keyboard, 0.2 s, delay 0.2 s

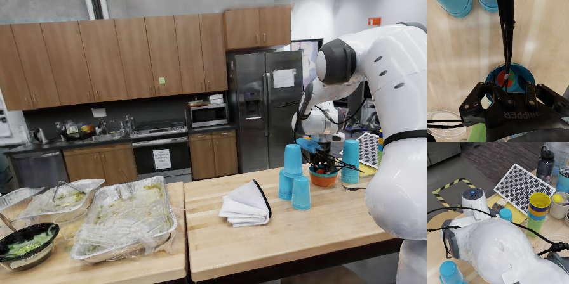R 449 459 946, 0 100 0, -21 0 98, 65. Camera 506, -3 26 96, 99 10 0

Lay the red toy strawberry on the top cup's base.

> x1
